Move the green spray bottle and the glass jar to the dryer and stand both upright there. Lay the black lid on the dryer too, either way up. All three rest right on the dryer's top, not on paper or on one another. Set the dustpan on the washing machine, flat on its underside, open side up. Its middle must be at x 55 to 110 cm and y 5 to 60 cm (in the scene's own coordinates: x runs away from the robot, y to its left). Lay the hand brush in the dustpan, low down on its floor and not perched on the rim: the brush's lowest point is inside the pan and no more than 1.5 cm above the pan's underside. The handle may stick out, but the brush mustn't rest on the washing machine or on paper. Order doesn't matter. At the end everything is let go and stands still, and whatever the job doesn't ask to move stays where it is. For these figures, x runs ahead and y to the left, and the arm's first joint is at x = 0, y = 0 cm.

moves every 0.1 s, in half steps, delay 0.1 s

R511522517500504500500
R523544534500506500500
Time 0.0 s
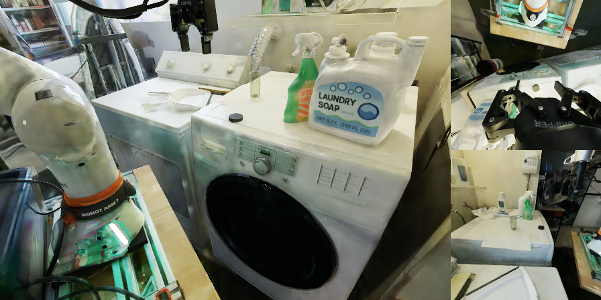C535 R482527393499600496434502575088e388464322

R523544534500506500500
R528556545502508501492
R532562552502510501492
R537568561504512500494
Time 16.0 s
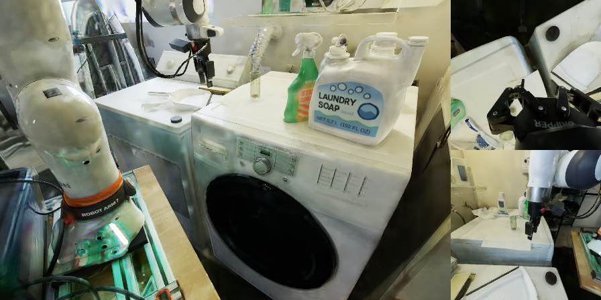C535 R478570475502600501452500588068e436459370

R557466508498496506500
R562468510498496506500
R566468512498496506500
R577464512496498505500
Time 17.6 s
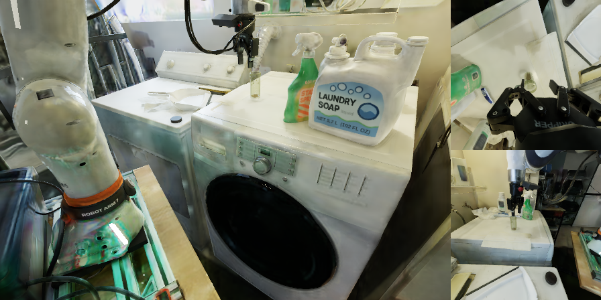C535 R518555476500600502452499588068e452467376

R534504506
R533504504
R529502502
R527502502
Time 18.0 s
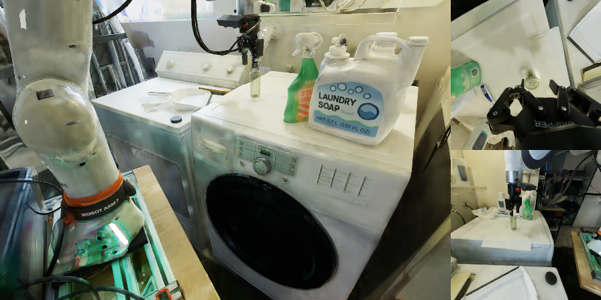C535 R523556476500600502452499588068e455469377

R525500503
R525500503
R521500501
R516498502
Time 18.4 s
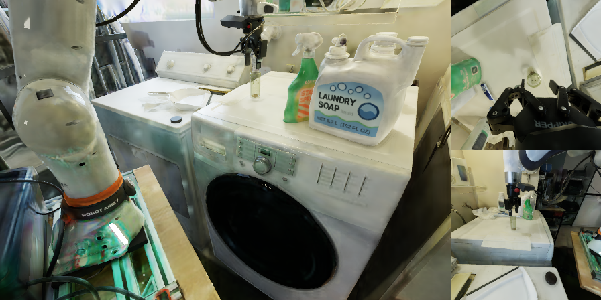C535 R525556477500600502452499588068e456470378

R511498500
R509496499
R507496498
R507496498
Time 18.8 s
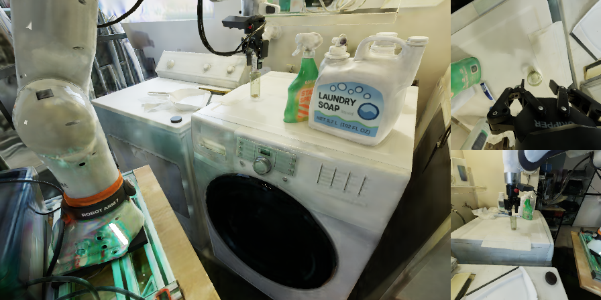C535 R526557477500600502452499588068e457471379

R504496500
hold
hold
R499500504
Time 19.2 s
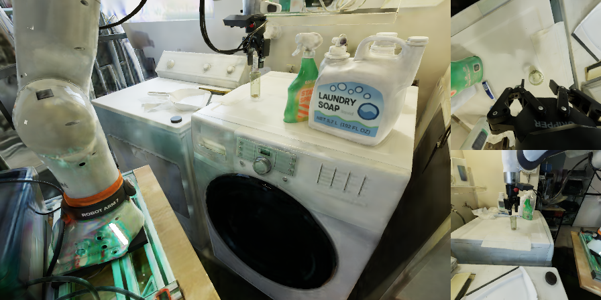C535 R527556476500600500451500587068e458472379

R497500503
R497500503
hold
hold
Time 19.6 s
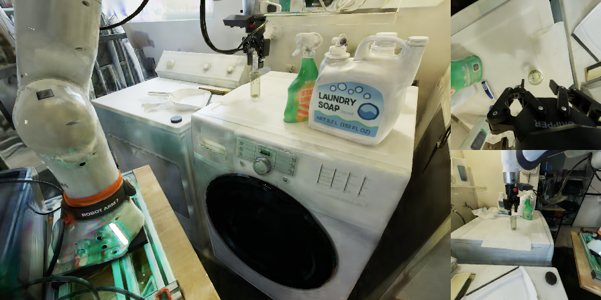C535 R527556477500600500450500587068e458472380

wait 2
R500526500
R500554500
R500566500
R501570503
R501554503
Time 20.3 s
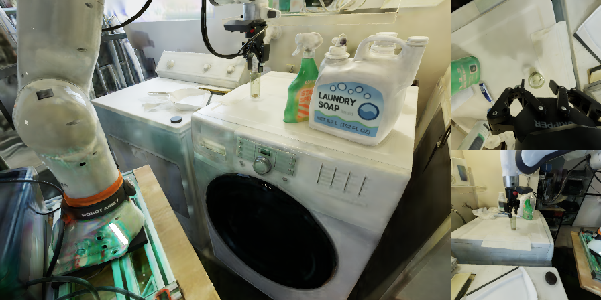C535 R527562477498600498450501586068e459473381

R502538501504502495500
R502524501504502495500
R503516499504504495500
R503512499504504495500
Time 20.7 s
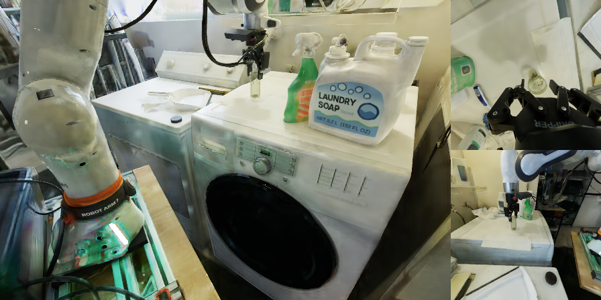C535 R527567477498600498449501586068e461475382

R503510499504504495500
R503508499503504497500
R503508499503504497500
R503506499503504497460
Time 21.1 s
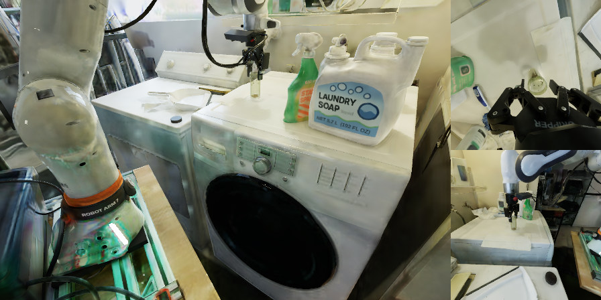C535 R527568477498600498449501586068e461475382

R503506499503504497460
R501506498503504497460
R499504497503502497460
R497500497501502498460
